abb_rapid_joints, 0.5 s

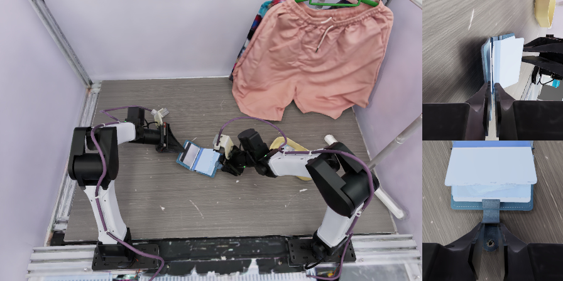R joints 35 105 48 11 -25 -22, 299 -18 19, 27 71 -65, 93 -37 -2, 20. L joints -2 122 70 -19 61 -6, 367 140 40, 12 -88 -45, -19 -47 86, 5. Camera -94 29 904, 49 0 -87, -3 -100 -1
T_ROB_R: MoveAbsJ [35.3,104.9,47.5,11.5,-24.8,-22.1], vmax, fine, tool0;
T_ROB_R: g_MoveTo 19.6;
T_ROB_L: MoveAbsJ [-2.0,121.9,69.8,-19.4,61.1,-6.3], vmax, fine, tool0;
T_ROB_L: g_MoveTo 5.2;

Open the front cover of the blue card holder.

T_ROB_R: MoveAbsJ [35.3,104.6,47.3,11.5,-23.8,-21.6], vmax, fine, tool0;
T_ROB_R: g_MoveTo 0.0;
T_ROB_L: MoveAbsJ [-0.5,125.5,70.3,-17.6,66.4,-6.7], vmax, fine, tool0;
T_ROB_L: g_MoveTo 0.0;
